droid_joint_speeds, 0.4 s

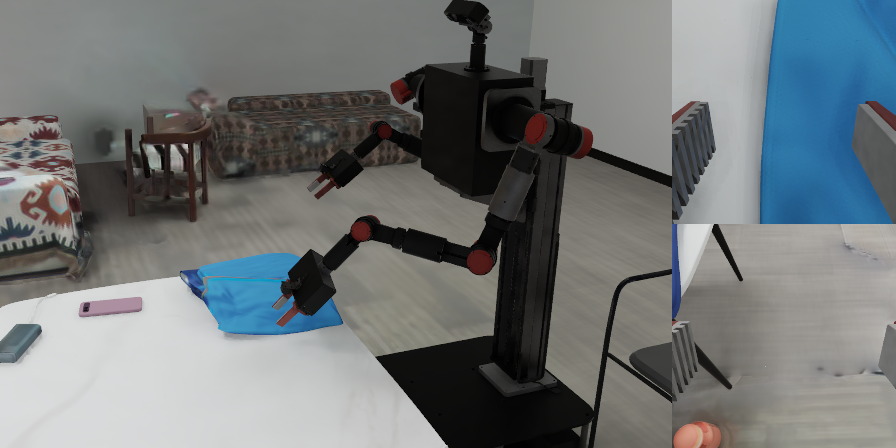R joints 67 -78 -65 -136 29 64 -8, 318 -411 172, 80 -2 -61, -2 -100 1, 70. L joints -109 -95 127 -81 4 59 -40, 600 163 61, 62 -26 -74, -10 -96 25, 52. Camera 1029 1741 888, -32 -88 -34, -94 34 0

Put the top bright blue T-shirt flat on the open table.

[0.00, 0.00, 0.00, 0.00, 0.00, 0.00, 0.00, 0.00, 0.00, -0.03, 0.01, 0.03, 0.03, -0.02, -0.02, 0.25]
